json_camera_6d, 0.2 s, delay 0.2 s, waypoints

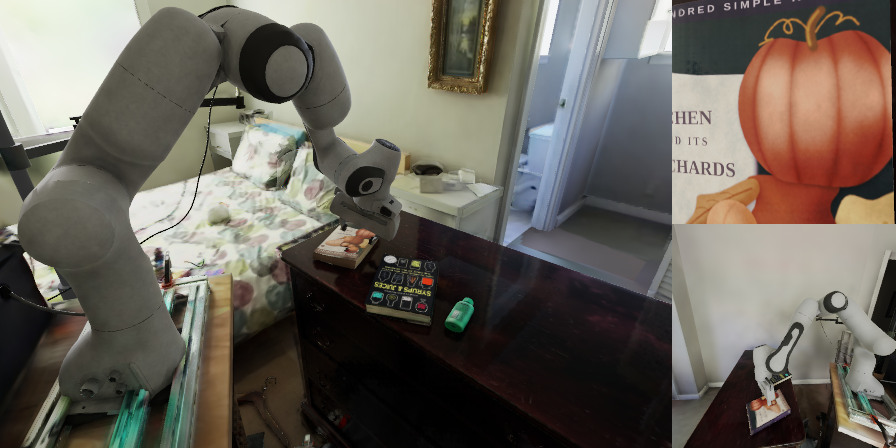R 64 29 1034, -23 79 56, 87 43 -24, 78. Camera 557, -5 -89 -46
{"arm": {"position": [0.064, 0.029, 1.034], "rotation": [0.434, -0.435, 0.789, 0.871, 0.428, -0.243], "gripper": 0.078}}

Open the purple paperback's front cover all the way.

{"arm": {"position": [0.062, 0.033, 1.038], "rotation": [0.444, -0.429, 0.787, 0.866, 0.431, -0.254], "gripper": 0.078}}
